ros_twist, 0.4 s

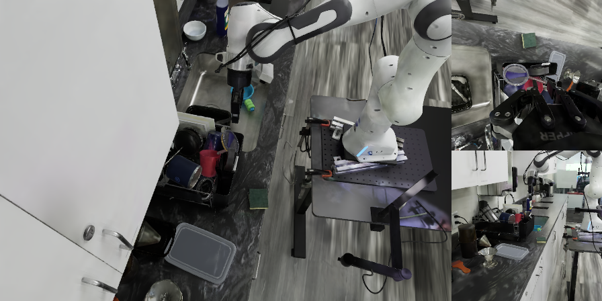R 512 136 313, 0 48 -88, 4 88 48, 26. Camera 472 771 1187, 6 -50 -86, -99 -12 0

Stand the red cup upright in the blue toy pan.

twist: {linear: {x: 0.077, y: 0.064, z: -0.057}, angular: {x: 0.10, y: -0.02, z: -0.03}}
gripper: {position: 0.026}
